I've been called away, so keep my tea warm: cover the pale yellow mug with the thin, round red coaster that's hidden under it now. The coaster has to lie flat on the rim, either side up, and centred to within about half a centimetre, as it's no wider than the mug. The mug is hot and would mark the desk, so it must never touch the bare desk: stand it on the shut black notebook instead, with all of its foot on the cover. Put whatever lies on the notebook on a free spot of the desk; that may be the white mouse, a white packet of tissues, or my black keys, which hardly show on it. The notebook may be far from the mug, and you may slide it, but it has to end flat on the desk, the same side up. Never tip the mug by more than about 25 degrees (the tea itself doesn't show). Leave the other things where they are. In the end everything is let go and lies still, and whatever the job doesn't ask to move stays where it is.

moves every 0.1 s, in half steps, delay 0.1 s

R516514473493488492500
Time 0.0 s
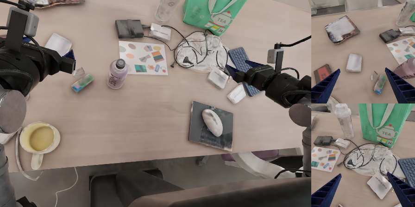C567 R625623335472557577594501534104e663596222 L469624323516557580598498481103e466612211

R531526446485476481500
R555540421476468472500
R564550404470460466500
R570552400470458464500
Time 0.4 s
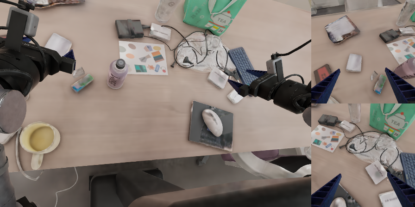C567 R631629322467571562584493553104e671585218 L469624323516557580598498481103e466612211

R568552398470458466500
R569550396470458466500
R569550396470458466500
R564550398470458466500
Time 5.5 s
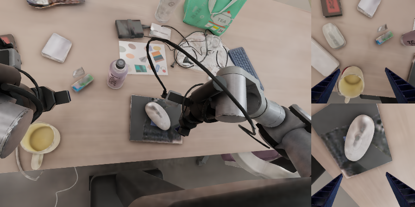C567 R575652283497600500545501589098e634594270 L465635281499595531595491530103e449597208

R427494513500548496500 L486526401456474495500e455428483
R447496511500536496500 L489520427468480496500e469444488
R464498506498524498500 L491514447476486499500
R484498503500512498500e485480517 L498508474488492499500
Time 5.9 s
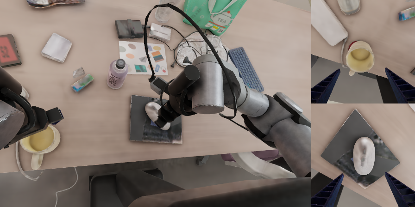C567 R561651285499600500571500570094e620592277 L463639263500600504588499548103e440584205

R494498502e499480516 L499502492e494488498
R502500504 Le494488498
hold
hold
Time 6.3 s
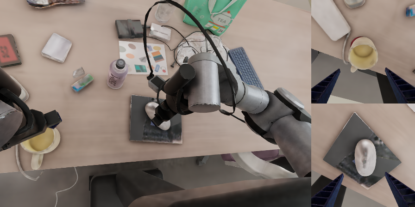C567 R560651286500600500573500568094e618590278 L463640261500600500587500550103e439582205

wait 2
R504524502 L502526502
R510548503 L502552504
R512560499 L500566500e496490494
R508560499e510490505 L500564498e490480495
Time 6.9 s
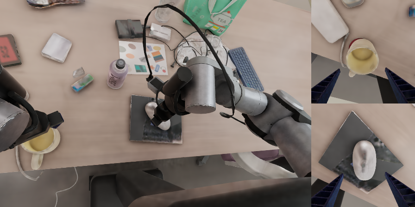C567 R561657286500600501573500568094e620591277 L463647262500600501587500550103e440583204

R504552498e507484510 L494554494
R506542504 L498546496
R502530502 L500534498
R500522498 L500524500e494486506
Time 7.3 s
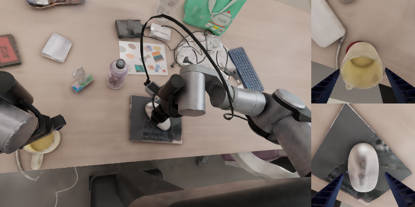C567 R562667287500600501574499568094e621590278 L463657261500600500587500550103e439582204

R498512498498498500460e500490506 L498512502500502500460e488478507
R498506498498498500460e499486510 L496504500500500500460
R502500504502500500460 L500500502500500500460
R502500500502500500460 L500500502500500500460
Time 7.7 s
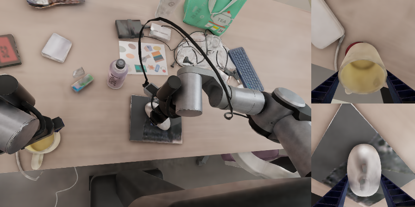C567 R561669286500600500573500568065e620589278 L463659261500600500587500549092e438580204

R502500500500500500460 L502500502500500500460
R500500500500500500460
hold
hold
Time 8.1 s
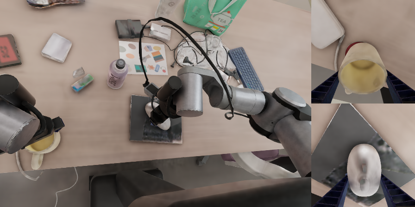C567 R562669286500600500573500568065e621589278 L463659261500600500587500549092e438580205

hold
R500476500 L500472502
R500450498 L500444502
R498446504 L494440504
R498456504 L496452500e484454505
R500476502e501472516 L496474498e488464503
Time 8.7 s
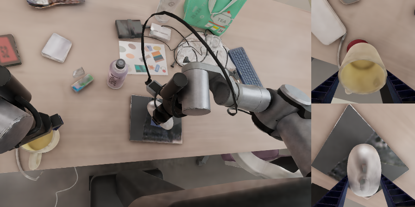C567 R562661286500600500573500568065e621586280 L464650261501600500587500550092e437576205

R498490504e499478512 L496492500
R500498504
hold
hold
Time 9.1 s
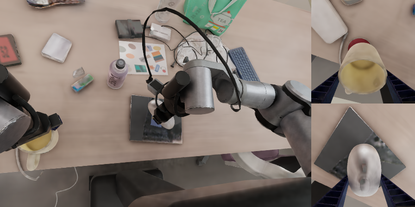C567 R562659286500600500573500568065e623583281 L463648261500600500587500550092e435573207

hold
R530500500500504500490 L530498508500504500490
R562500500500506500490 L561498516500508500490
R596500498498510500490 L599498524502516500490
R609498495498512502490 L617498527502518500490e520534603
R619500495500512500490e611466461 L628496530500520498490e533536618
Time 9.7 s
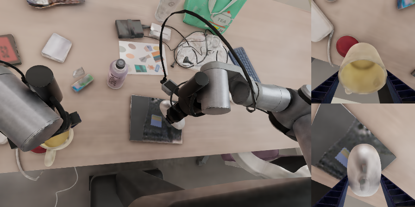C567 R576659287500600500577500564065e635581278 L478648264500600500589500545092e438579217

R619500493500512500490e605460452 L622496532500520500490
R621500495500512500490 L624496532500520500490
R619500495500512500490 L622498530500520500490
R619500495500512500490 L622498532502518500490e585516612
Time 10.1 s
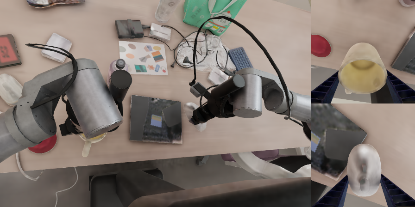C567 R601659286500600500582500557065e656573268 L504648270500600500595500533092e450588240

R621500495498512500490 L620498530502518502490e587498608
R598520496498510500490 L618496531500518502490
R576542499500510500490 L620498530500518502490
R540552496 L618498531500516502490
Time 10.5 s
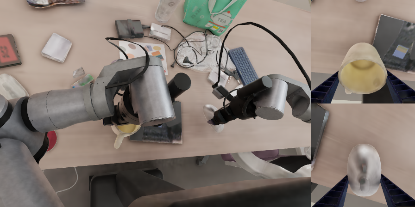C567 R622662286499600500586500551065e669564257 L530648276501600500598500520092e469591260

R518552497e497536490 L618498531500516502490e606470565
R500540496e494536494 L600512528502514500490e587466550
R502528496 L581524525502512502490
R500514500500500498528 L539536512500506502490
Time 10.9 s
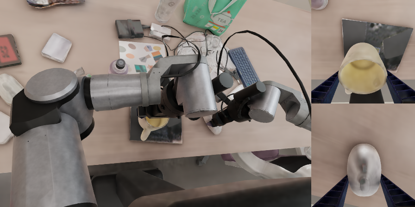C567 R626671286500600500587500549065e669569254 L552649282501600500600499510092e489588271

R500504498500500500528 L514538507
R502500498500500500523 L496534500e495482510
R502500498500500500505 L500524498e495472516
L496510506
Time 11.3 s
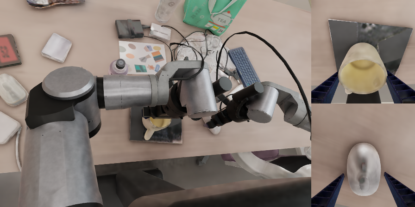C567 R626672286500600500587500549091e669570254 L556656282501600499600499509092e493587272

L498504502
hold
hold
hold
R500476502 L500500502500500500514
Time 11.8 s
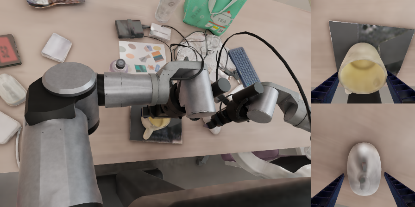C567 R626672285500600500587500549091e669569254 L556657283500600500600500508092e493585273

R500452502 L500498502500500500512
R500426504 L500498500500500500511
R498414502 Le499476512
R498420504 L498468500e497458520
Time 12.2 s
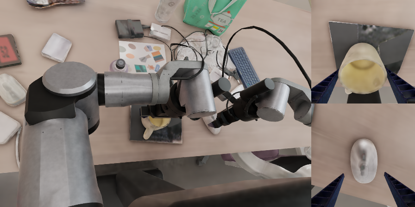C567 R626661285500600499587500549091e671563254 L556657283501600500600499508102e492584273

R498432504 L498434504
R500450502 L468426494
R500464504 L435436484
R500482502 L401466476e400452490
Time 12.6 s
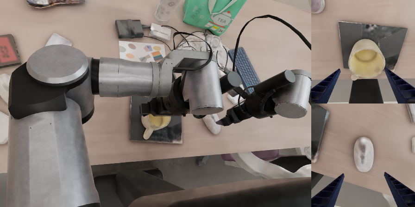C567 R626649285500600500587500549091e672555253 L551645282500600500600500508102e487576275

R500492502 L388492467e387456473
L378508466500494502500
L382516461498488500500
L384522463498478500500
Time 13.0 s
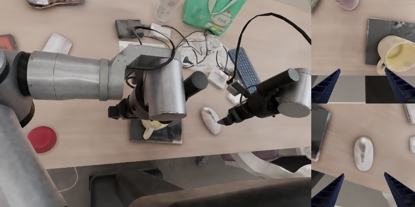C567 R626647286500600500587500550091e672554253 L528643278500600501599500512102e465569268

L384526463498472500500
L384528463496470498500
L384530463496470498500
L384530465498470500500
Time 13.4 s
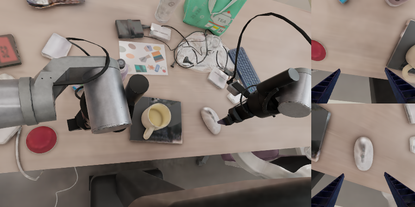C567 R626647286500600500587500549091e672554253 L503648272500600501595500530102e444563250

L384530463498470500500
L384528463498468500500e462446407
L384530465498468500500e475446418
L398526470498472498500
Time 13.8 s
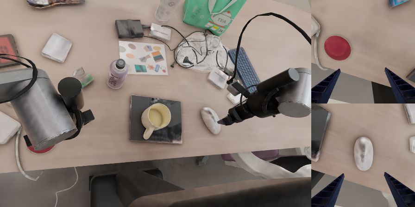C567 R626647286500600500587500549091e672554253 L478654266499600501587500550102e434552231

L411522474498474498500
L435518480498480500500
L453514483498486500500
L481506491498492498500
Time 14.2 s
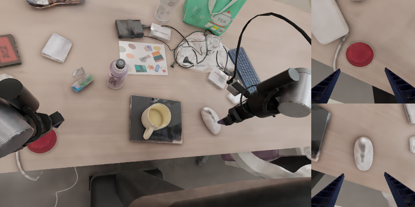C567 R626647286500600500587500549091e672554253 L462658262499600501579500562102e433545223

L494502496
L504500498
hold
hold
hold
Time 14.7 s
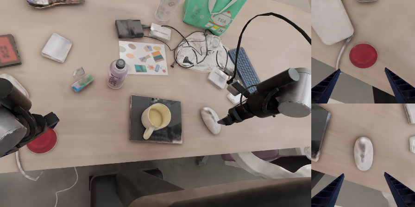C567 R626647286500600500587500549091e672554253 L460659261499600500578501563102e433544222

hold
hold
hold
L502536500
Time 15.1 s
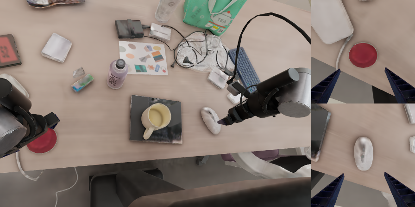C567 R626647286500600500587500549091e672554253 L460659261500600500577500563102e433545222

L504570498
L504574492
L498560494
L498536498
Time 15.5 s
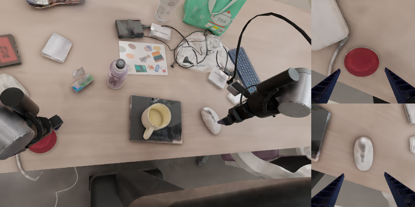C567 R626647286500600500587500549091e672554253 L461669261500600500577500563102e433552224

L498518496
L498508498500500500469
L500504498500500500469
L500502498500500500481
